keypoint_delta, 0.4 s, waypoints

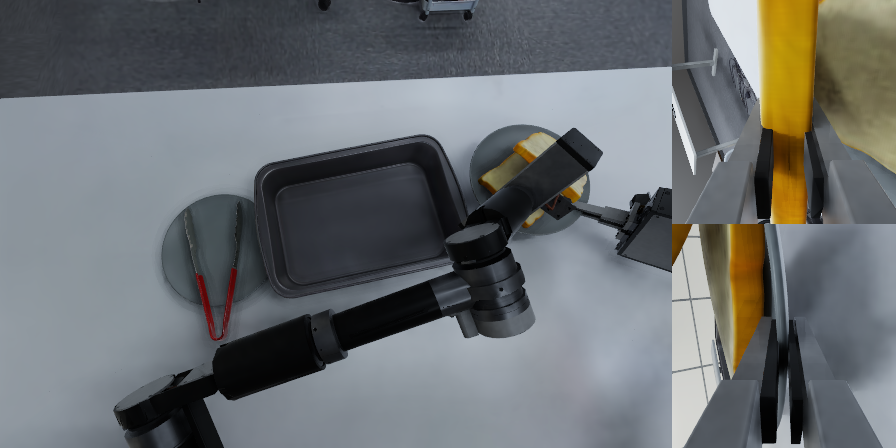R 412 558 202, -78 40 48, 34 92 -20, 3. L 311 466 228, 64 57 52, -44 82 -35, 9. Camera 627, 0 95 30, 100 0 0

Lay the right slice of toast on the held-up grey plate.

R501500500501504500498496502 L497509496484532486520464514
